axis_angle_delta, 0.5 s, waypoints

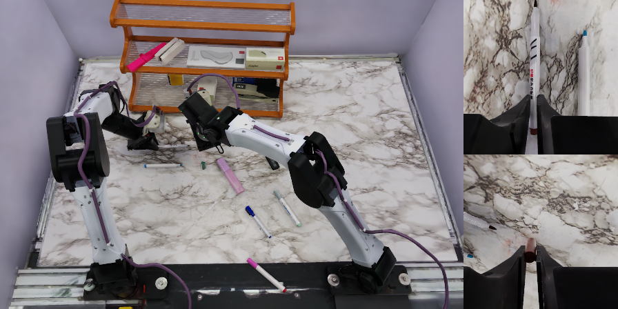R 394 114 52, 53 24 -81, 37 -93 -4, 13. L 396 260 34, 2 -74 -67, -100 0 -3, 9. Camera -159 46 962, 49 -1 -87, -2 -100 0

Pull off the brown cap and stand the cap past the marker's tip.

right position: -0.1 -0.7 -1.3; rotation: -0.87 0.06 -0.49 2.4; gripper: 0.0
left position: -0.4 0.7 -1.3; rotation: 0.85 0.50 0.17 2.9; gripper: 0.0
